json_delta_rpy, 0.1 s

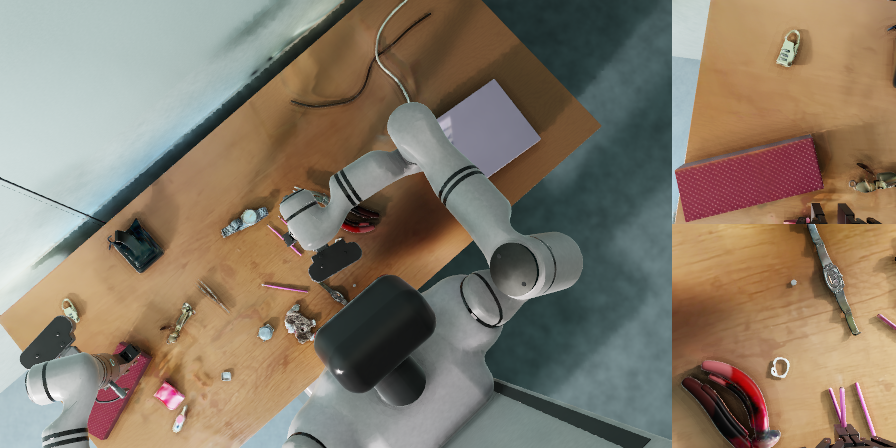R 293 -56 55, 8 0 -100, 16 99 2, 3. L 312 355 128, 1 0 -100, 11 -99 0, 18. Camera 114 11 1419, 11 -9 -99, -66 -75 0

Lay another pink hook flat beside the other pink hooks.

{"right": {"position": {"x": 3.6, "y": 23.8, "z": -7.9}, "rotation": {"roll": 0.0, "pitch": 0.0, "yaw": 5.6}, "grip": 0.00}, "left": {"grip": 0.30}}
